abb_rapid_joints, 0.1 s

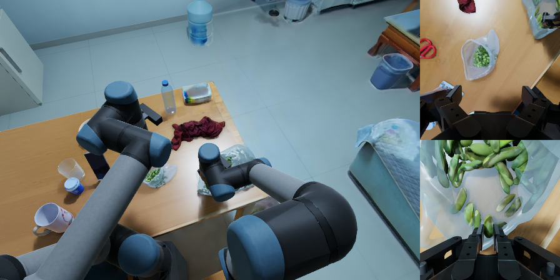R joints -163 -92 142 -140 -90 65, 285 -9 45, -1 0 -100, -75 -66 1, 14. L joints -205 -116 116 -89 -89 18, 328 226 299, -2 2 -100, -68 -73 0, 85. Camera -116 11 1027, 55 -3 -84, -6 -100 0
T_ROB_R: MoveAbsJ [-163.4,-91.9,142.0,-139.7,-90.2,64.6], vmax, fine, tool0;
T_ROB_R: g_MoveTo 14.4;
T_ROB_L: MoveAbsJ [-205.1,-116.0,116.3,-88.6,-89.4,17.5], vmax, fine, tool0;
T_ROB_L: g_MoveTo 84.9;

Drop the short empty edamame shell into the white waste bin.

T_ROB_R: MoveAbsJ [-166.8,-100.4,140.1,-129.5,-90.2,61.3], vmax, fine, tool0;
T_ROB_R: g_MoveTo 14.2;
